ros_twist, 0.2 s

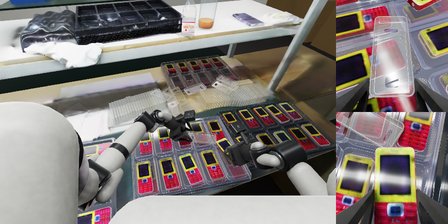R 410 -189 85, 52 25 -82, 43 -90 0, 52. L 509 -40 57, -10 -76 -64, -99 14 -1, 54. Base. Camera 65 59 660, 70 0 -72, 0 -100 0

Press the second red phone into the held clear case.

right_twist: {linear: {x: 0.055, y: 0.055, z: 0.002}, angular: {x: 0.05, y: 0.02, z: 0.72}}
right_gripper: {position: 0.045}
left_twist: {linear: {x: 0.000, y: 0.000, z: 0.000}, angular: {x: 0.00, y: 0.00, z: 0.00}}
left_gripper: {position: 0.047}
cmd_vel: {linear: {x: 0.000, y: 0.000}, angular: {z: 0.00}}
